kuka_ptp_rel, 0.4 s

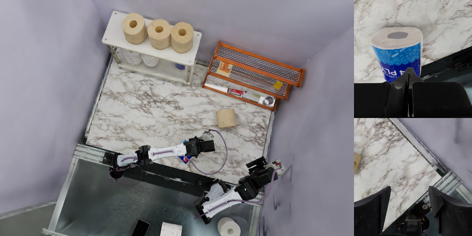R joints -44 58 83 -71 0 0, 162 -456 299, 50 -48 -72, -69 -72 0, 69. L joints -67 135 140 -85 -5 -38, 175 -119 136, 15 -11 -98, -48 -88 3, 0. Camera 98 -43 1522, 17 4 -98, 25 -97 0

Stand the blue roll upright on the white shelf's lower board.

R: GRIP(67.5)
L: PTP_REL {A1 -0.10, A2 0.40, A3 0.63, A4 -0.18, A5 0.14, A6 0.04}
